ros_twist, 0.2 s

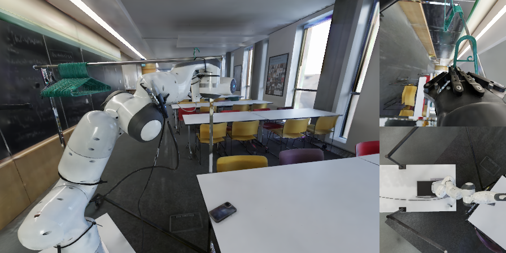R 711 156 686, 12 99 -1, -6 1 100, 8. Camera -22 -540 721, 70 66 -29, 68 -73 -3

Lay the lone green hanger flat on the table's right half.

twist: {linear: {x: 0.001, y: -0.001, z: -0.003}, angular: {x: 0.00, y: 0.00, z: 0.00}}
gripper: {position: 0.000}
